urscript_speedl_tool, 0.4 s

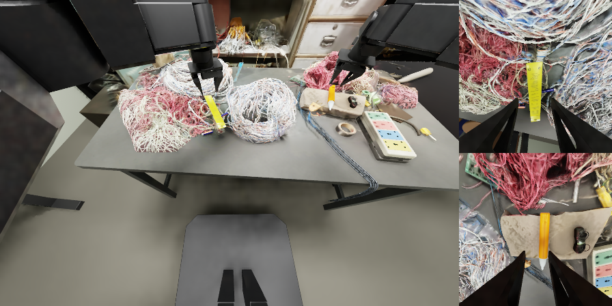R 411 290 490, 3 99 12, 92 2 -40, 36. L -81 294 451, 0 100 1, 94 0 35, 53. Base. Camera 396, -1 86 51, 100 1 0

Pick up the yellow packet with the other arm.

speedl(in_tool([0.006, -0.003, -0.029, 0.00, 0.01, 0.00]), a=5) # right
rq_move(158) # right
speedl(in_tool([0.000, 0.000, 0.000, 0.00, 0.00, 0.00]), a=5) # left
rq_move(117) # left
set_base([0.000, 0.000, 0.000])
